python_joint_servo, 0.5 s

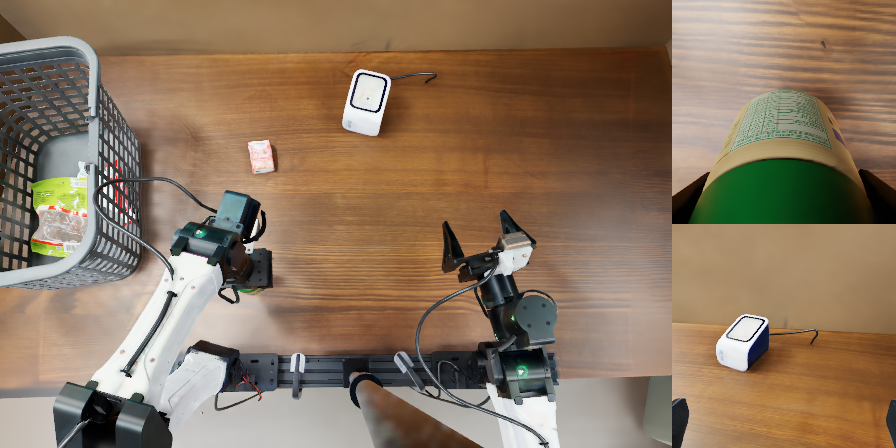R joints 5 2 1 -1 -6 1, 245 -212 192, 98 18 -4, 18 -98 -3, 104. L joints -15 70 45 -64 1 -17, 175 202 93, 3 -2 -100, 2 -100 2, 67. Camera 26 33 893, 30 0 -95, -1 -100 0
right.servo_j([0.084, 0.034, 0.020, -0.020, -0.107, 0.025])
right.gripper.move(0.104)
left.servo_j([-0.260, 1.219, 0.785, -1.120, 0.009, -0.292])
left.gripper.move(0.067)

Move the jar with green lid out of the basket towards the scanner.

left.servo_j([-0.261, 1.285, 0.697, -1.011, 0.000, -0.302])
left.gripper.move(0.062)
